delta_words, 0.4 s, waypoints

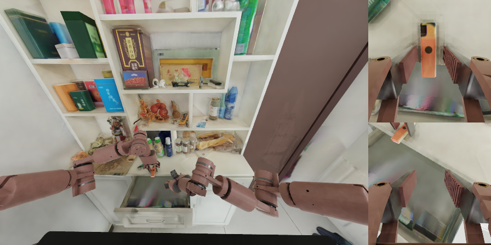R -76 573 363, -34 75 57, 84 -3 54, 42. L -210 604 451, -1 98 18, 100 -1 9, 38. Base. Camera 623, 0 48 88, 100 1 0

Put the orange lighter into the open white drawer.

R right 35 up 105 away 23 tipaway 8 cw 7 tipleft 2 open 2 L left 1 down 2 away 1 tipaway 0 close 38 B500500501
